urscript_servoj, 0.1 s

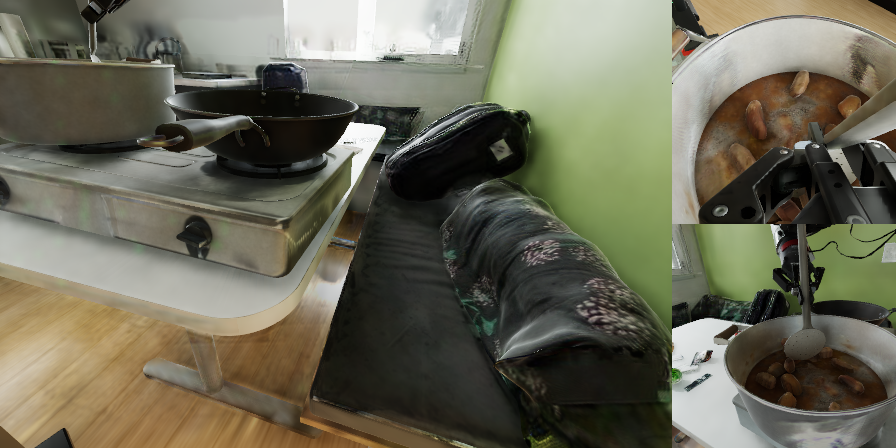R joints -2 40 31 -67 21 75 54, 509 333 355, -67 38 -64, 47 88 2, 21. Camera 259 -478 287, 71 50 -50, 60 -80 5
servoj([-0.0376, 0.7019, 0.5346, -1.1752, 0.3662, 1.3104, 0.9431])
rq_move(193)

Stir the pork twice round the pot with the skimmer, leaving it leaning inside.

servoj([-0.0195, 0.6786, 0.5253, -1.2152, 0.3458, 1.3523, 0.9602])
rq_move(255)
